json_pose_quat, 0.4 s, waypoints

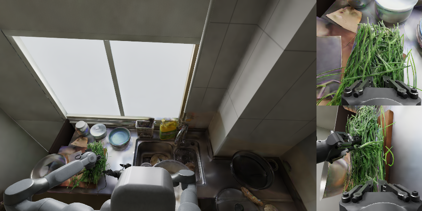R 361 330 307, 24 85 -47, 13 -51 -85, 15. L 474 426 306, 45 22 -86, 43 -90 0, 21. Camera -58 -62 1542, 68 0 -73, 3 -100 3
{"right": {"position": [0.361, 0.330, 0.307], "rotation": [0.496, -0.858, 0.005, -0.135], "gripper": 0.015}, "left": {"position": [0.474, 0.426, 0.306], "rotation": [0.060, -0.942, -0.214, -0.254], "gripper": 0.021}}

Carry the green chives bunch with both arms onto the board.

{"right": {"position": [0.378, 0.335, 0.273], "rotation": [0.495, -0.859, 0.002, -0.134], "gripper": 0.008}, "left": {"position": [0.483, 0.441, 0.275], "rotation": [0.066, -0.935, -0.238, -0.253], "gripper": 0.013}}
